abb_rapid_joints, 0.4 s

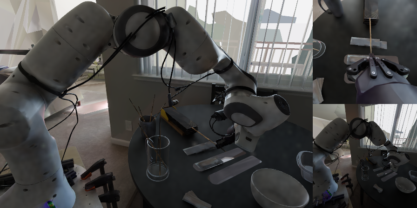R joints -14 48 -8 -89 47 117 50, 658 -107 76, 7 58 -81, 99 -13 -1, 5. Camera 52 -504 562, 51 76 -39, 83 -56 1
MoveAbsJ [-13.6,47.6,-8.1,-88.8,46.8,117.0,49.6], vmax, fine, tool0;
g_MoveTo 4.6;

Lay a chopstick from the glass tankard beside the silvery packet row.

MoveAbsJ [-13.9,48.9,-8.0,-87.5,47.3,116.9,49.0], vmax, fine, tool0;
g_MoveTo 0.2;
